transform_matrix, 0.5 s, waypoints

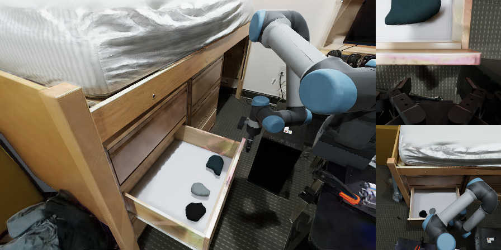R 316 -115 -708, -4 0 -100, 21 -98 0, 85. Camera 135 693 0, 49 -63 -60, -78 -62 2
matrix: 0.978 0.206 -0.038 0.316 0.206 -0.978 -0.004 -0.115 -0.038 -0.004 -0.999 -0.708; gripper: 0.085

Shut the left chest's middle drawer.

matrix: 0.978 0.206 -0.035 0.333 0.206 -0.979 -0.004 -0.111 -0.035 -0.003 -0.999 -0.717
